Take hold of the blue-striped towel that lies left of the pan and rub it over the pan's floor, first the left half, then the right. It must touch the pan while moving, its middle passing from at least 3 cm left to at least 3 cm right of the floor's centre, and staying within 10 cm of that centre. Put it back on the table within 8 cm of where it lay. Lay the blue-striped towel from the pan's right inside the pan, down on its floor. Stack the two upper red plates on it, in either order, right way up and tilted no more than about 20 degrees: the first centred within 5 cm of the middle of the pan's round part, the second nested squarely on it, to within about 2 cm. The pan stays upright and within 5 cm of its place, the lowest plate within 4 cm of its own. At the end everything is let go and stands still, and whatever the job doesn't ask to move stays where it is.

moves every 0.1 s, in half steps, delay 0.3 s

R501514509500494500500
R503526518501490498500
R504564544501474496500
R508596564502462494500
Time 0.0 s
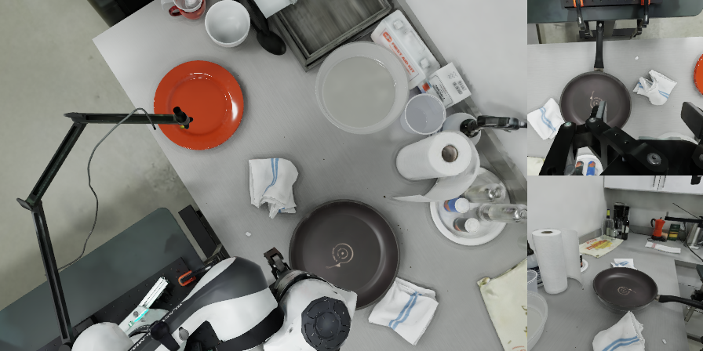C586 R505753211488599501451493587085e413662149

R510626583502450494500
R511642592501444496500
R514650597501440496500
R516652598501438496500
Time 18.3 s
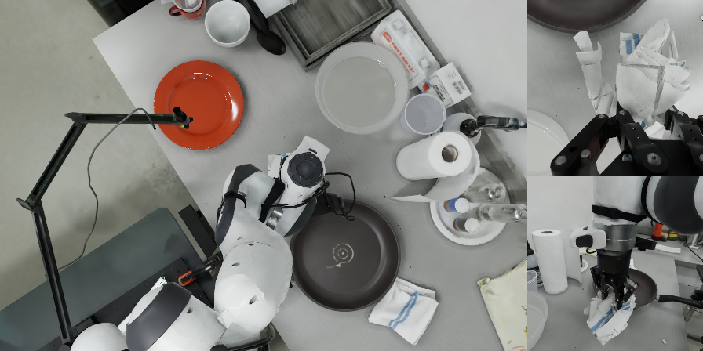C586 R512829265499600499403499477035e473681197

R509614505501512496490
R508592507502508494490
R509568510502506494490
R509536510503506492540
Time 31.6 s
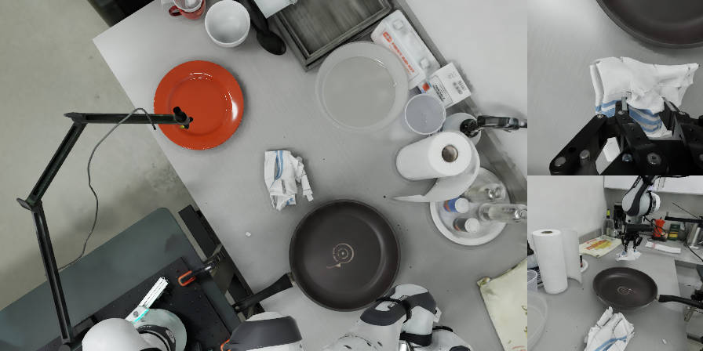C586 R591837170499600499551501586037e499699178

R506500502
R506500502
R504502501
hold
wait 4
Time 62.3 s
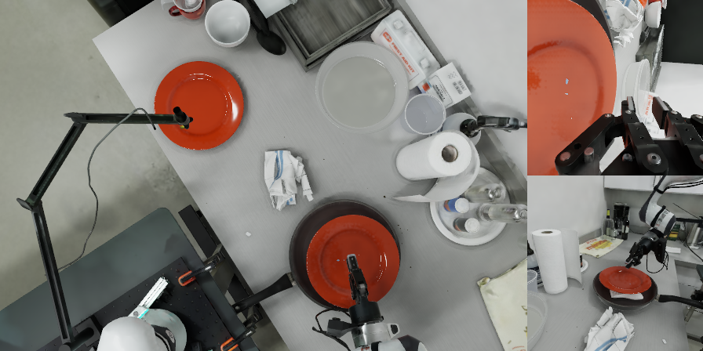C586 R547829218482540590493408539024e500699159

R347466603494498498500
R349466604495498496500
R351466604495498496500
R353468605495498496500
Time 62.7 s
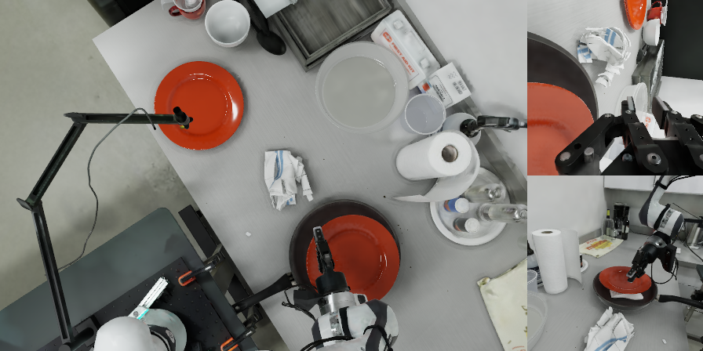C586 R524828235479543588491410542024e494690168

R356468604495498496500
R359468605495498496500
R361472605495498496500
R363474608495498496500
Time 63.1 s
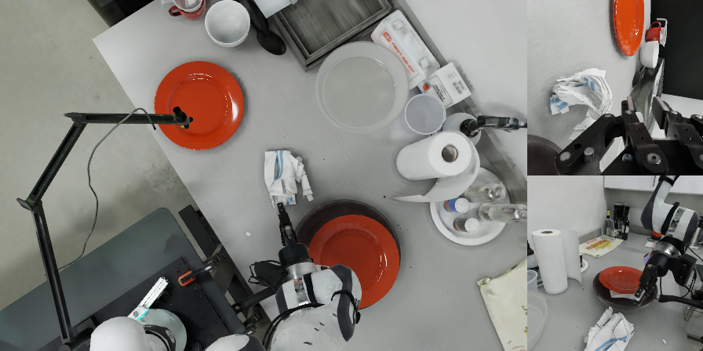C586 R500827251476546586489411544024e488685176

R369498608495498496500
R375520608497498497500
R404568597
R428614588500502500500
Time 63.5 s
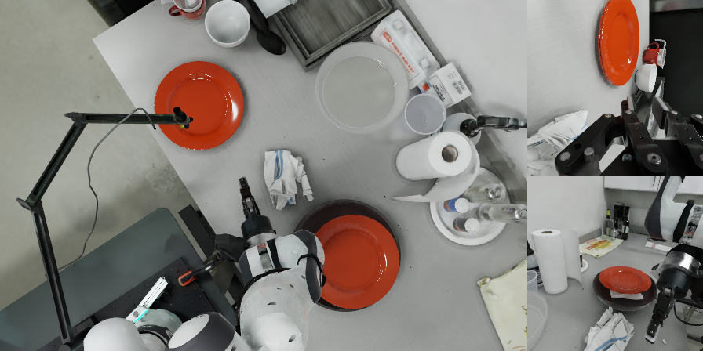C586 R476826267473549583486413547024e482683187

R470642572
R497660558502508501500
R520638542502510501500
R528608537503512499500
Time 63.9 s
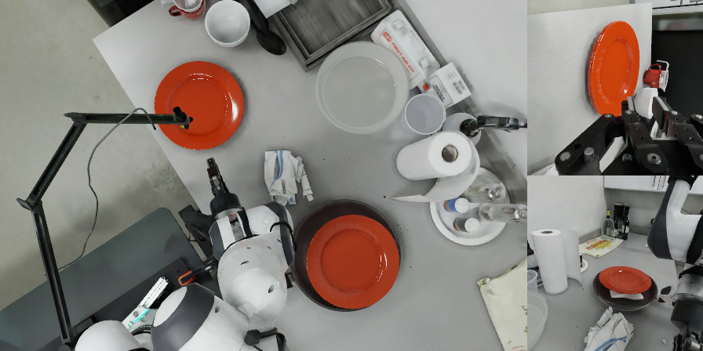C586 R459835278469551580482414548024e482690198

R529564533504512499500
R529530533505510497500
R528508530505510497500
R528498529505508497500
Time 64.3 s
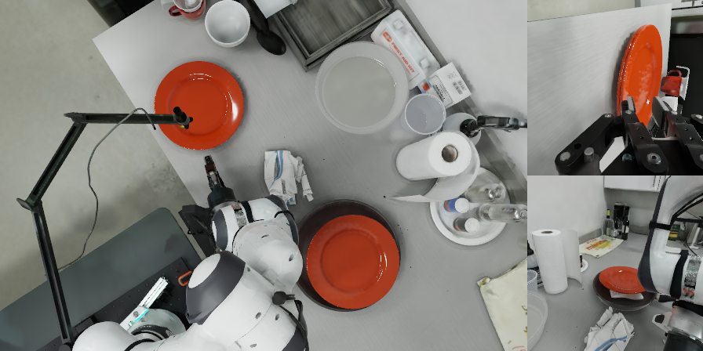C586 R457852279469552580483415549024e489704205

R525496525504508499500
R524496523504508499500
R521496520504508499500
R513496513504506501500
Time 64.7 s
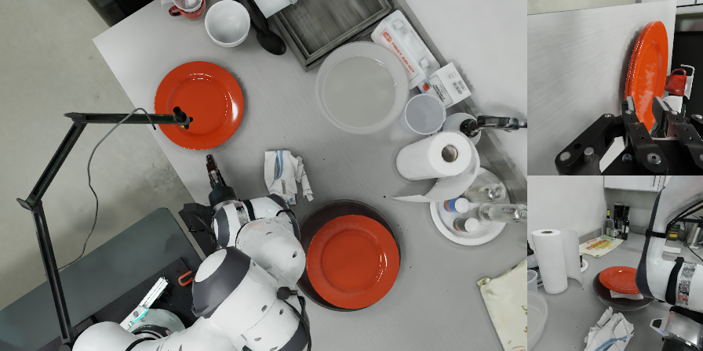C586 R458855281470552580483415549024e490708207

R506498506
hold
hold
hold
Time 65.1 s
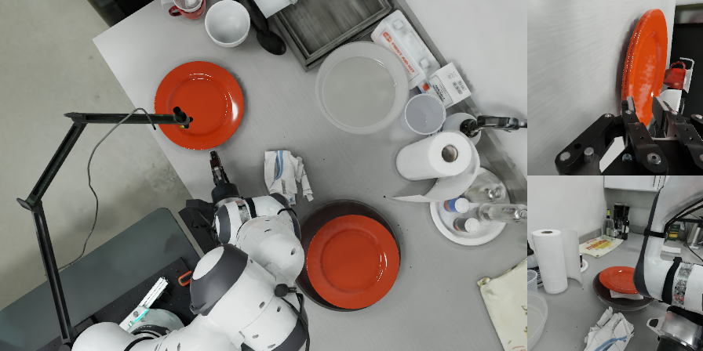C586 R461854283473551582484414548024e490708207

hold
hold
R492508516497500501500
R486516535
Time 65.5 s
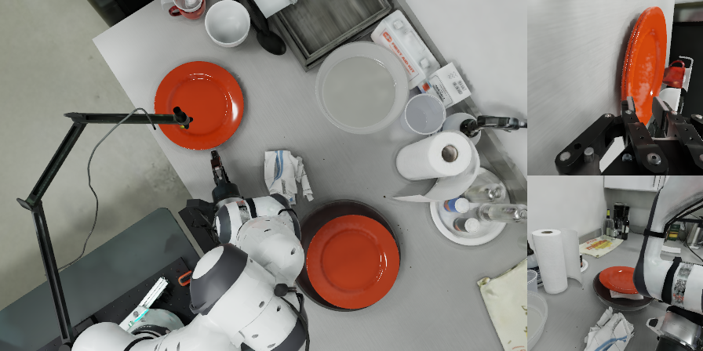C586 R461854283473551582484414548024e490708208

R478518560489500496500
R470518578481498494500
R467522580475496492500
R468524576475496494500
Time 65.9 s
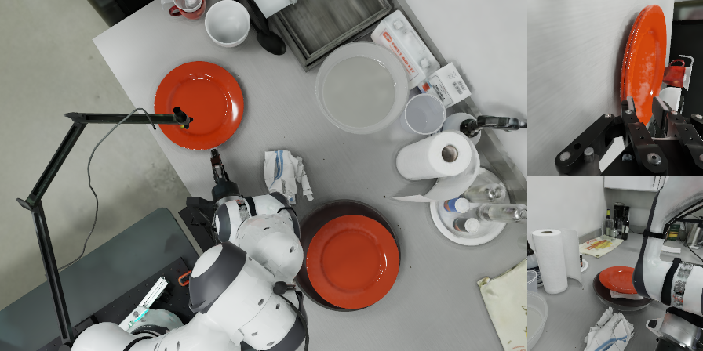C586 R461855286474551582485414548024e488709210

R480534552480496496500
R490544528486498497500
R506544496491500497500
R518540470492502497500
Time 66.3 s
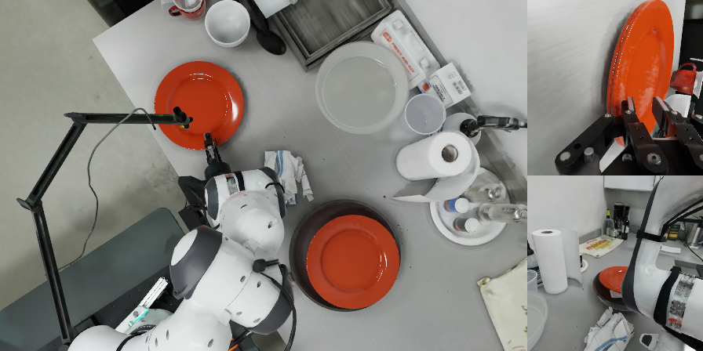C586 R456857298475559577481419556024e482710217

R523530455494502498500
R524516453
R523510442
R523508432
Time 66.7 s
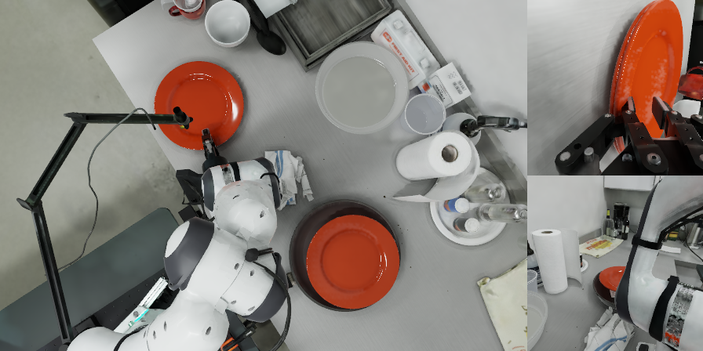C586 R456861298475561575482421558024e480712220

R521494431
R519484430499494497500
R516476434505494497500
R513472435511494499500
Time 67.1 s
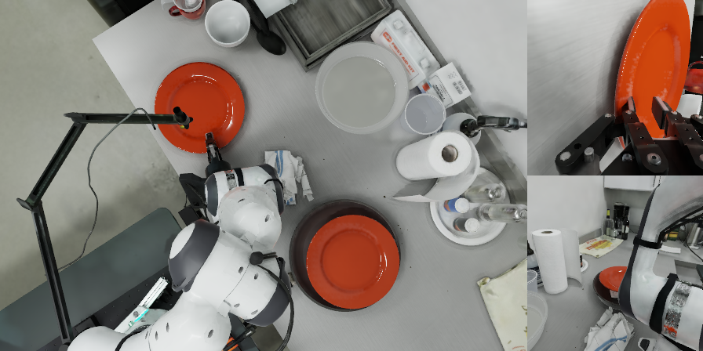C586 R458861295476560576484420558024e482711218

R512484432515494501500
R512496432518494502500
R507510448516494501500
R501524465515494501500
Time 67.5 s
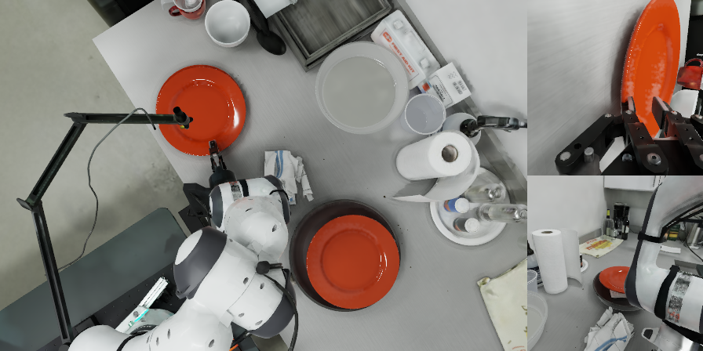C586 R460859289476558578485418556024e484710215

R494522481509494499500
R489516490506494500500
R491506497505494497500
R496500501505494497500
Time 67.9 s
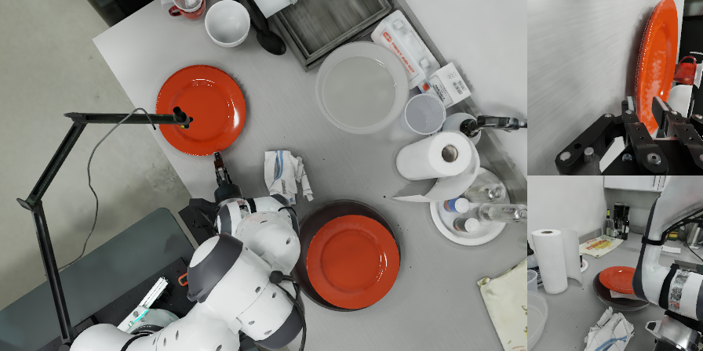C586 R463861282475552582487415550024e489712212

R498498499503494497500
R498498499503494497500
R498500499503494497500
hold
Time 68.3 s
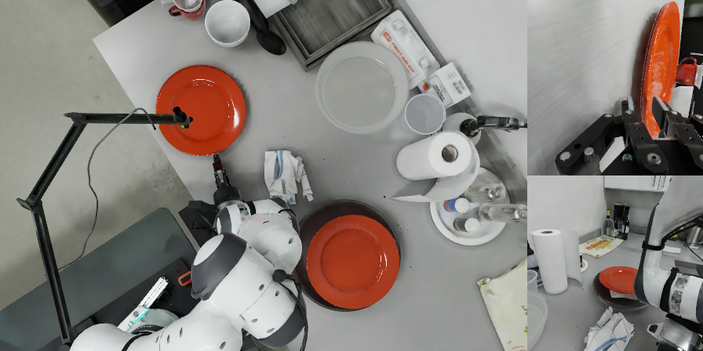C586 R462862282474551582487414550024e490714212

hold
hold
hold
hold
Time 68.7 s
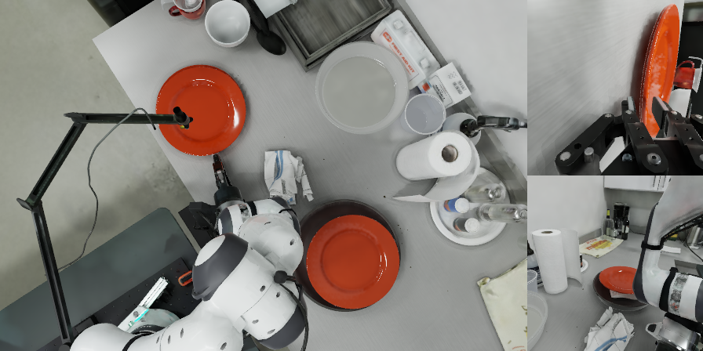C586 R462862281473551582484414548024e490714211

hold
hold
hold
hold
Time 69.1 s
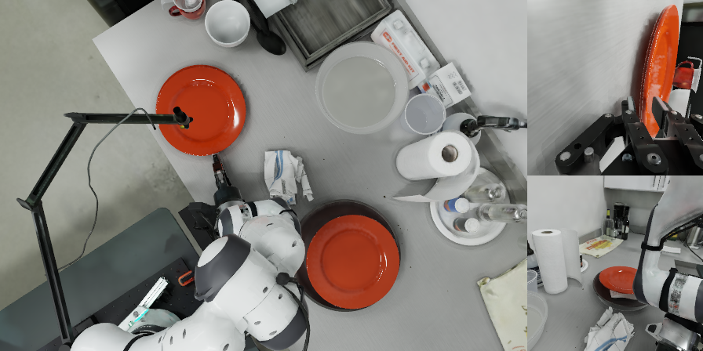C586 R461862282473550582484413548024e491715211

hold
R499504504
R496508511
R494508519
R492508525
R489508526
R489508526
R492508518
R496510513
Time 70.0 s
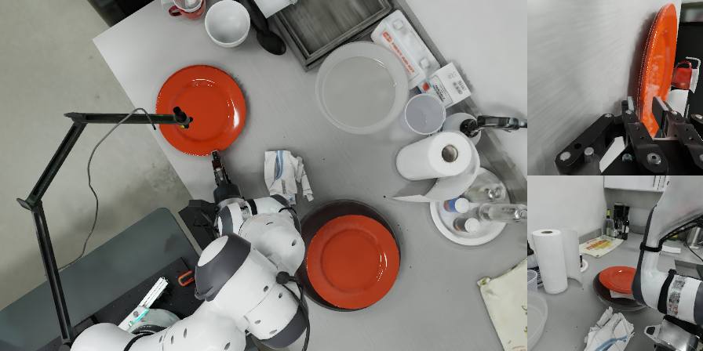C586 R461862284473549583484413546024e491716211

R498510506496504501500
R501508504496504501500
R501508503496504501500
R501508503496504501500
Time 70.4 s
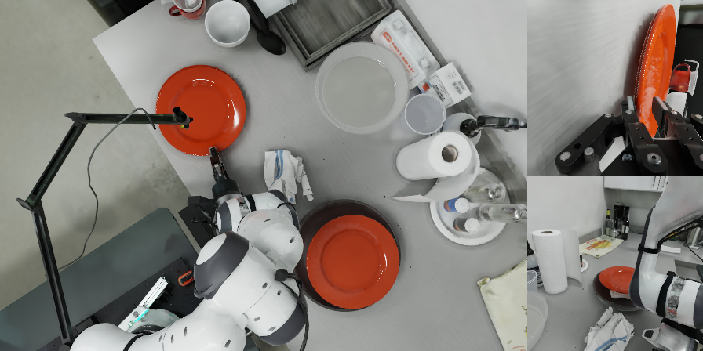C586 R460862286472549583483413546024e490716212

R501506503496504501500
R499504502
hold
hold
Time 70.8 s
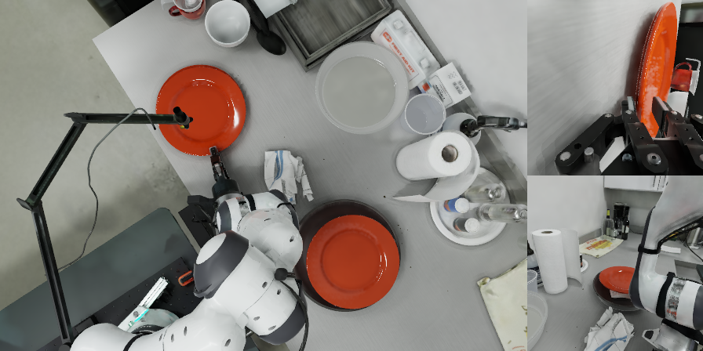C586 R460862287473549583484413547024e490717212

R503500497
R505500497
R503500497
hold
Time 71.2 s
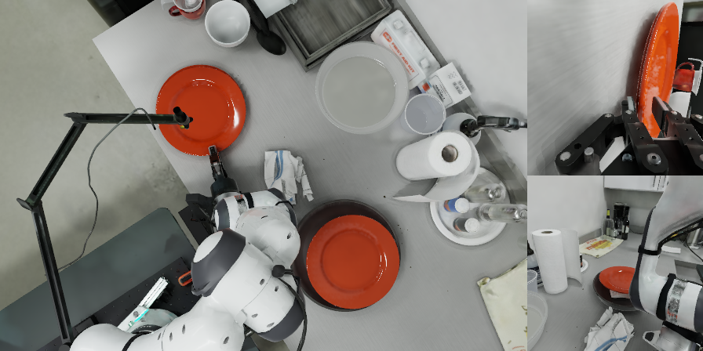C586 R459863287473550582484413548024e489717213

hold
hold
hold
hold
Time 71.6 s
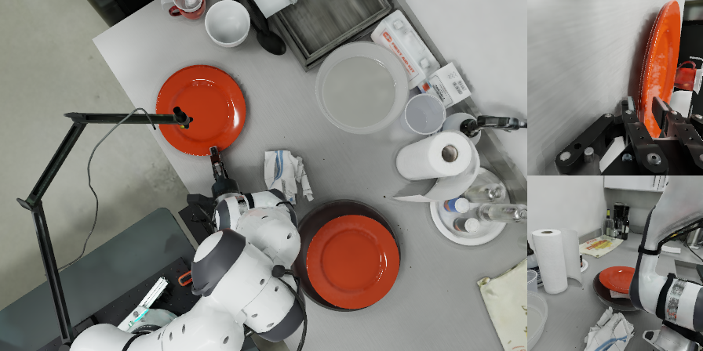C586 R460863287473550582485414548024e489717213

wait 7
R500496500500500500476
R500496500500500500476
R500498500500500500479
R500496500500500500488
hold
hold
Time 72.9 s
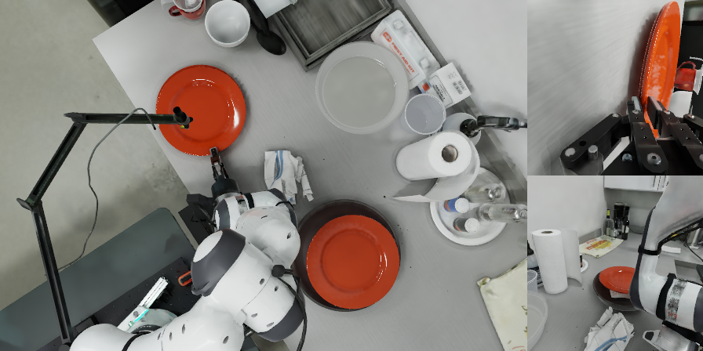C586 R460863287473550582485414548003e489717213

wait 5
R500486500509500503497
R500474500517500506497
R500456500528500510498
R499444496536498512498
R503428491536498512498
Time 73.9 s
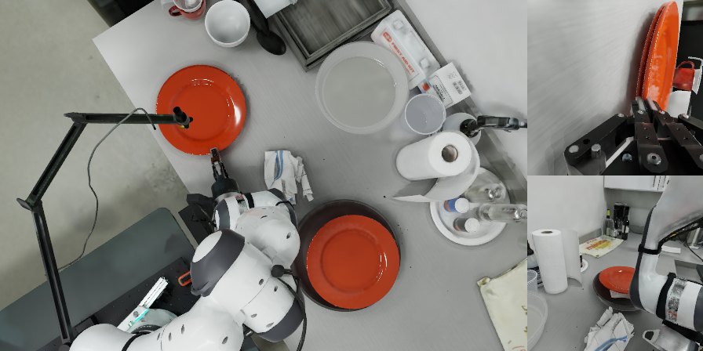C586 R460862287473549583485413546002e490716213

R504420487532500511499
R504420489525500508499
R501422492519500506499
R499438497514498503499
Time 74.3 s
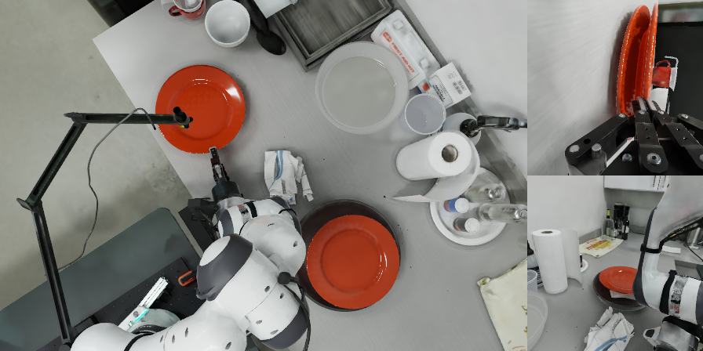C586 R460855287471537588489407535001e492716210

R495452503512498502499
R494464504509498503499
R494472506509498503499
R494476506509498503499
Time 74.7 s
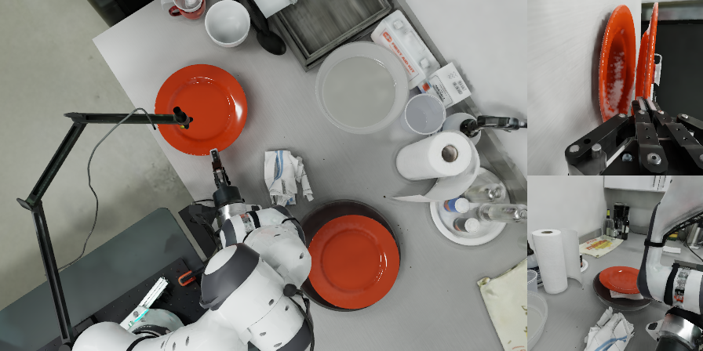C586 R461848285471531591491405529001e493713206

R496478507509498503499
R498480506508498503499
R501488503506500502499
R504494501
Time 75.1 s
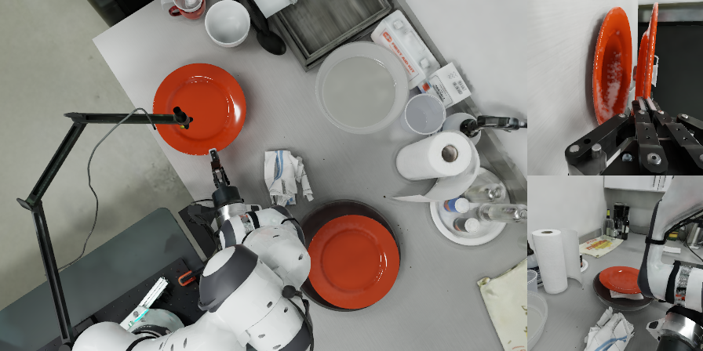C586 R460846286470529591491404528001e493712206

hold
hold
R497502501
R496502501
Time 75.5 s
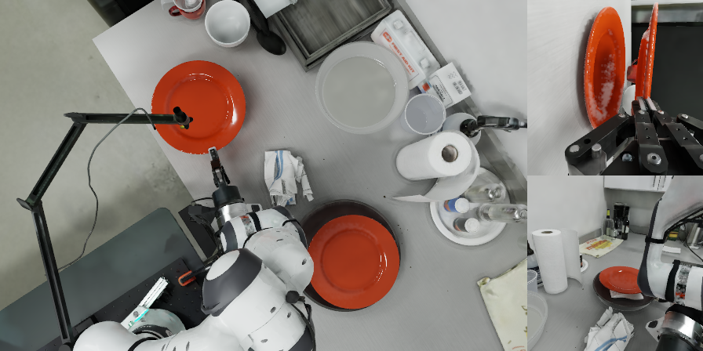C586 R461845286470527592492404525001e494712204

R497504501
R498504499
R500504500
R500504500
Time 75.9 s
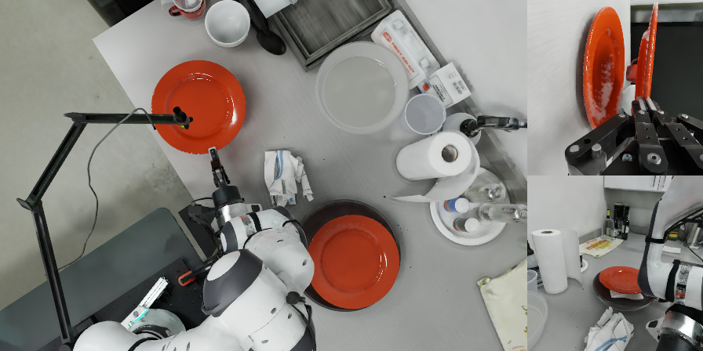C586 R460844286470526592492404525001e494711203

R507490492
R514478484
R539444458
R565414433
R596404401
R617406379498506499499
R625430365498508499499
R625452360498510499499
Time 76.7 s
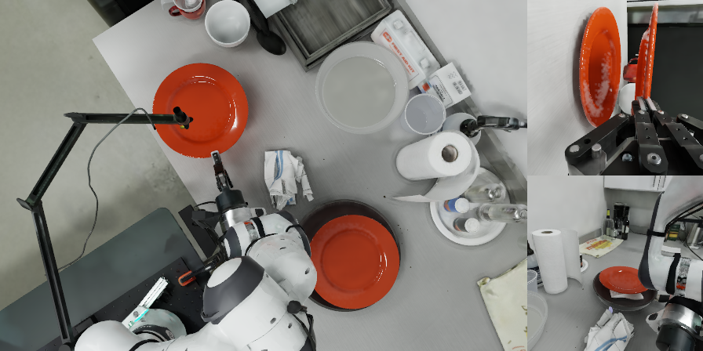C586 R466838280469526592492403524001e494705198

R622470362499510502499
R621482365499510502499
R622488370501508503499
R629490374502508501499
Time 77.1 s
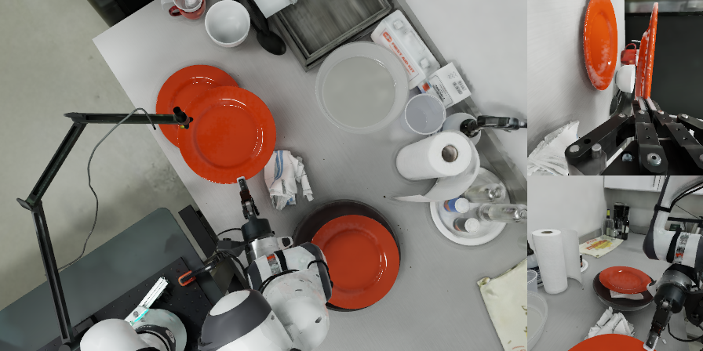C586 R485831259472527592492404526001e494696186

R634490376502508501499
R636492377502508501499
R637496375502508501499
R637500375502508501499
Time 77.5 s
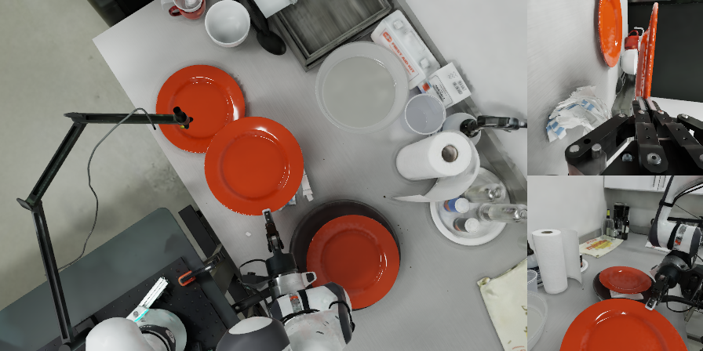C586 R502830239476527593493404526001e496695175

R637506373501506503499
R637508373501506503499
R638510371501506503499
R638512371504506501499
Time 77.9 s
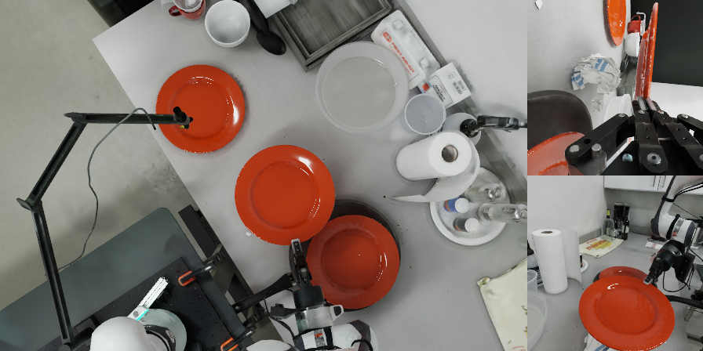C586 R520828219480527594494404527001e498697166

R638512371504506501499
R639514369504506501499
R629524381
R618532392501502503499
